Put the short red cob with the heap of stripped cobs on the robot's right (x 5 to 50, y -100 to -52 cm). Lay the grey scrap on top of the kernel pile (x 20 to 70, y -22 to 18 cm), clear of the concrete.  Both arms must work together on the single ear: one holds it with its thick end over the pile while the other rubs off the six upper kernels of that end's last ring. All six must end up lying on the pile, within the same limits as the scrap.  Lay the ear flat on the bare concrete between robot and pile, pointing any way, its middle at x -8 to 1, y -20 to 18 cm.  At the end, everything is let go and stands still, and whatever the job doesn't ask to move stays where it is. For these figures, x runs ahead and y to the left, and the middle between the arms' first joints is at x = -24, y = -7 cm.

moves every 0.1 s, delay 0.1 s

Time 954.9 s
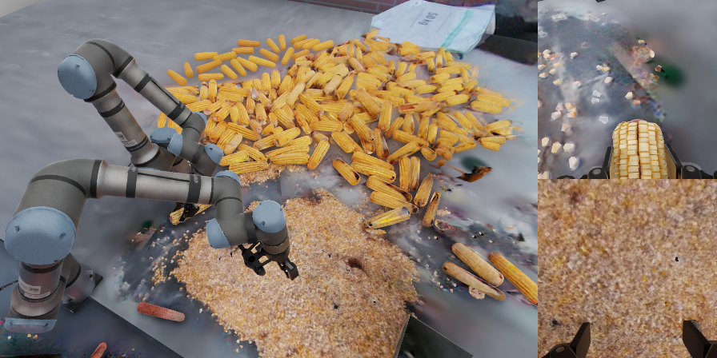C547 R506737374511599510440499580088 L405769448449578463442500581050

L500502500500500500518
L500501500500500500518
L500501500500500500518
L500501500500500500518
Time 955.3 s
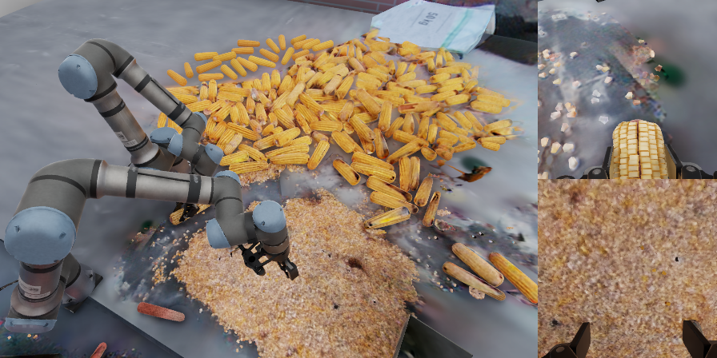C547 R506737374511599510440499580088 L405769448449577463442500581057

hold
hold
hold
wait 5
L500494500500500500520
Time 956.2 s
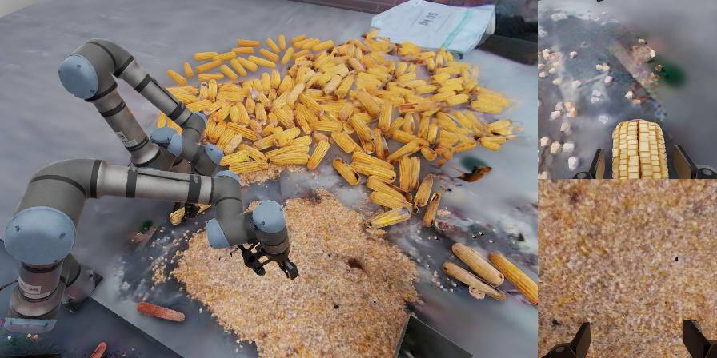C547 R506737374511599510440499580088 L405770448449577463442500581068

L500488500500500500520
L500482500500500500520
L501478500500500499520
L501476500500500499510
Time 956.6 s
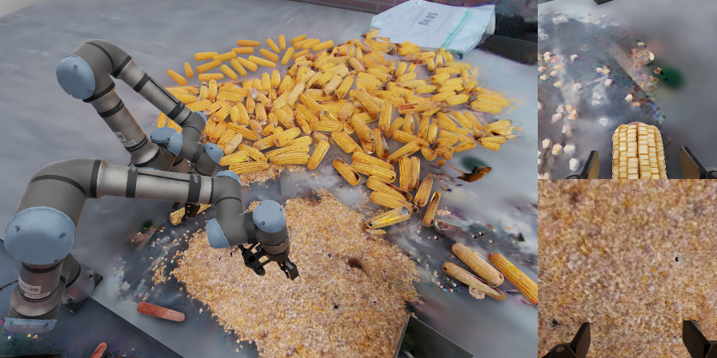C547 R506737374511599510440499580088 L405768448448577463442500581083

L501475500
L501477500
L500477500
L500476500
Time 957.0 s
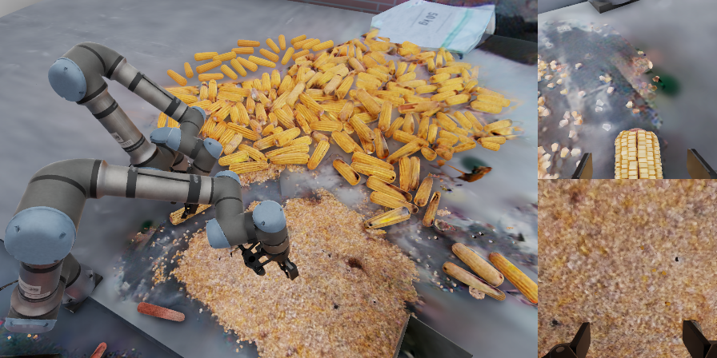C547 R506737374511599510440499580088 L405762448449578463442500581087

L500476500
L500475500
L500475500
L500475500
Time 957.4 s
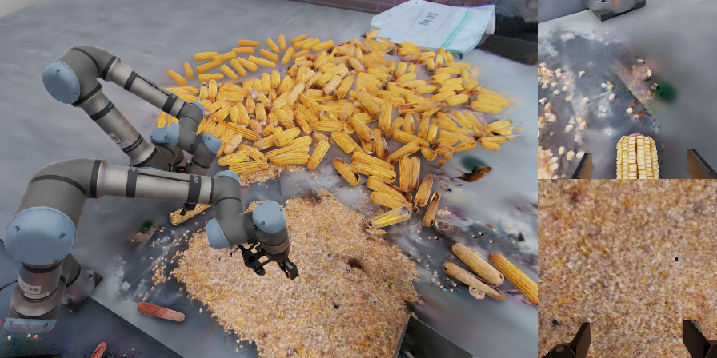C547 R506737374511599510440499580088 L405756448449578463442500581087

L500476500
L500482500
L500488500
L500493500
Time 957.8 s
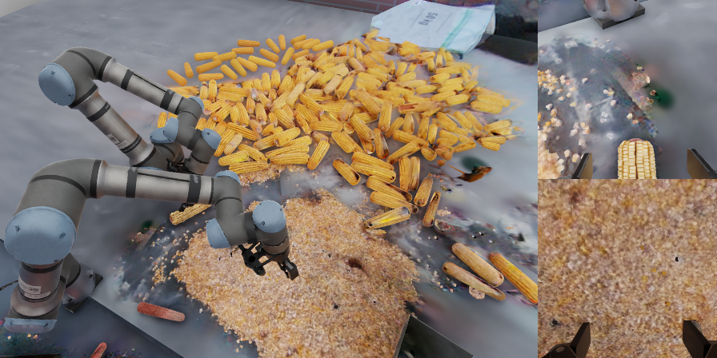C547 R506737374511599510440499580088 L405751448449578463442500581087

L500496500
hold
hold
hold
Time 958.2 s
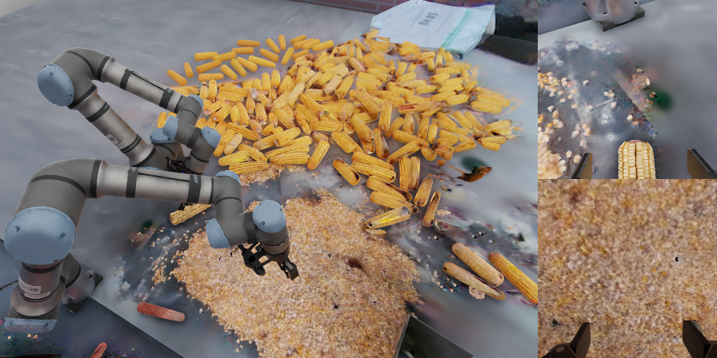C547 R506737374511599510440499580088 L405749448449578463442500581087

hold
hold
L502507501501500499484
L504513503502499498484
L505518504503499498484
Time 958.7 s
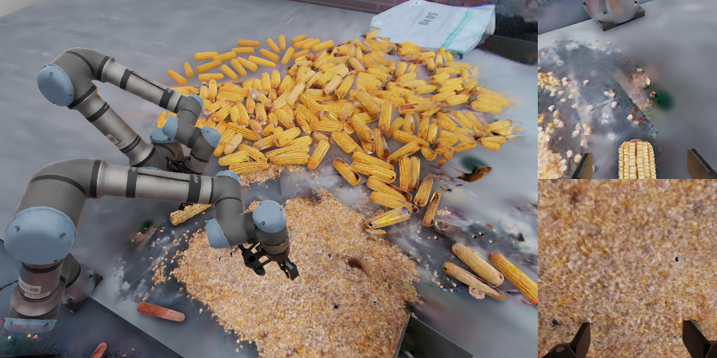C547 R506737374511599510440499580088 L405750448449578463442501581087

L507521505503499497490
L507522506503499497493
L507523506503499496500
L506518505502499497500
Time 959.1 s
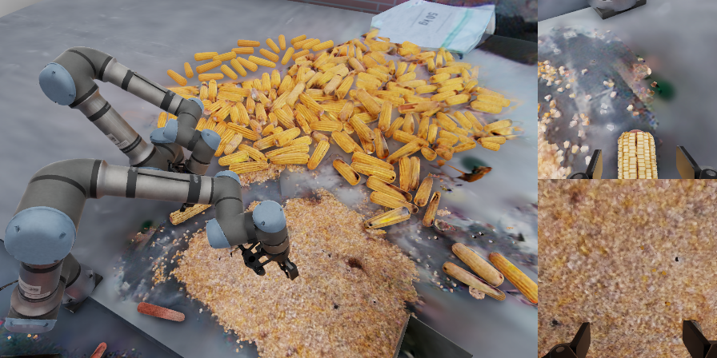C547 R506737374511599510440499580088 L406754449452580465441500581072

L503519503
L499519500
L497521498
L495522497
